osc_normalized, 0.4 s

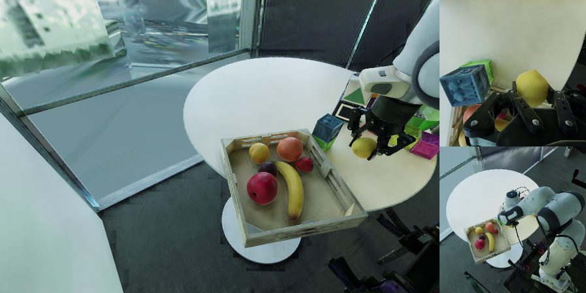R 436 -69 96, 1 2 -100, -100 8 -1, 50. Camera 315 453 503, 59 -37 -72, -53 -85 0

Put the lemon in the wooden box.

[0.053, 0.577, 0.150, 0.000, 0.000, 0.000, 0.77]
